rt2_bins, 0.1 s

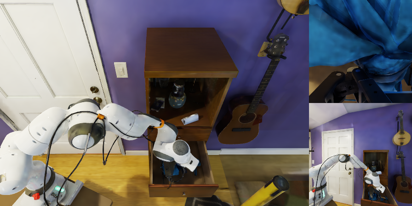R 606 415 -621, 6 26 -96, -50 84 20, 48. Camera 624 -75 401, -26 64 -72, 92 38 0

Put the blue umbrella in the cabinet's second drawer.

0 129 129 127 128 128 128 212
